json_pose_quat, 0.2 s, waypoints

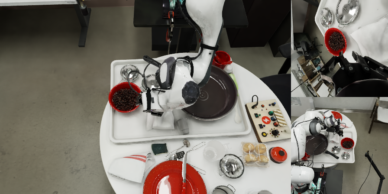R 622 -278 102, -26 -47 -84, 48 69 -54, 42. Camera 1022 -256 980, -46 0 -89, 1 100 -1
{"arm": {"position": [0.622, -0.278, 0.102], "rotation": [0.060, -0.279, -0.918, 0.274], "gripper": 0.042}}

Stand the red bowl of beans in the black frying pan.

{"arm": {"position": [0.607, -0.265, 0.108], "rotation": [0.082, -0.277, -0.920, 0.264]}}
